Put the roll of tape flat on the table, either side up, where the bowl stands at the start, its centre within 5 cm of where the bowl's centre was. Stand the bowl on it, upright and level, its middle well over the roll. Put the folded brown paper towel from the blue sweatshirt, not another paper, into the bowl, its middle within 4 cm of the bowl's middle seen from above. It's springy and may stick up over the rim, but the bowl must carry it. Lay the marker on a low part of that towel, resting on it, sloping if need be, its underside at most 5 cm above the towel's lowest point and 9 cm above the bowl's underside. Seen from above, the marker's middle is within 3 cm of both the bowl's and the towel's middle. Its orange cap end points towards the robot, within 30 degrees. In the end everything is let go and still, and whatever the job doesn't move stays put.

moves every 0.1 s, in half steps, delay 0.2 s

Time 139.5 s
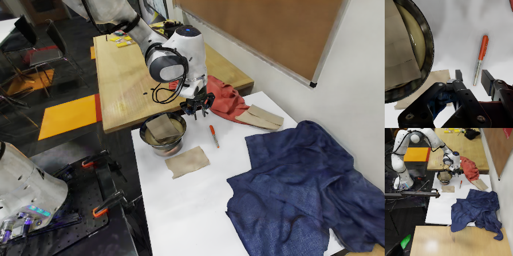C545 R500643397502600509595496531034e418502351

R542586508490510502500
R520556504496506500500
R512536503
R504512502
hold
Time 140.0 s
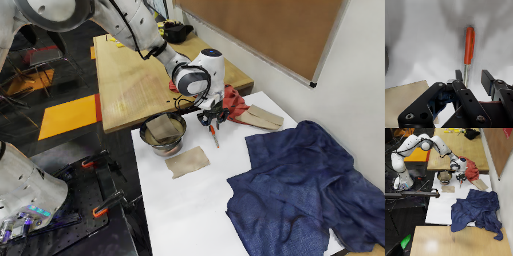C545 R512664399500600500598500520034e429523362

hold
hold
hold
hold
hold
hold
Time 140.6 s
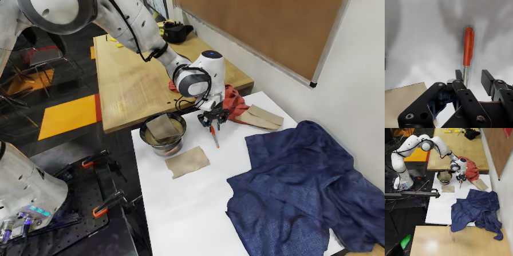C545 R512665400500600500598500520034e429525362

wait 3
R501506498
R501512498500502500500
R503514499
R504514500
R504512500
R503512499
R504514502502502501500
R503516503
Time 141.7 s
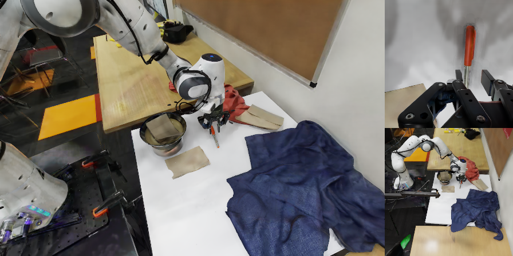C545 R512668399500600499598500519034e430526363

R503514503
R501514503
R501514503
R502514501
R504516502
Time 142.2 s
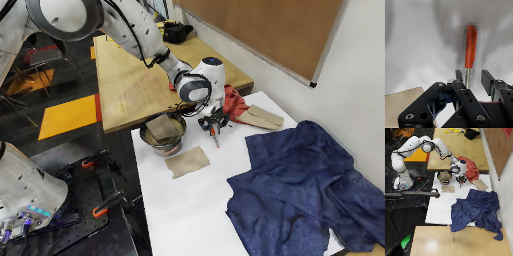C545 R513671399500600500598500518034e431529363

R503514503
R500514504
R501514503
R501514503
R503514503
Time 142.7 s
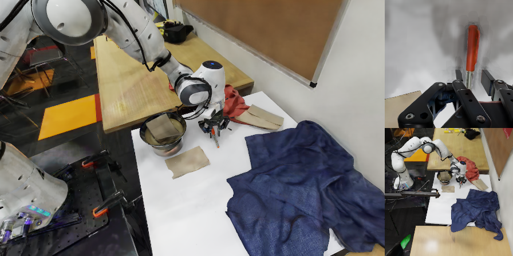C545 R513674399500600499598500518034e432531363

R501510503502500501466
R501504503502500501466
R501502503502500501469
R501502503500500500480
R501504503500500500488
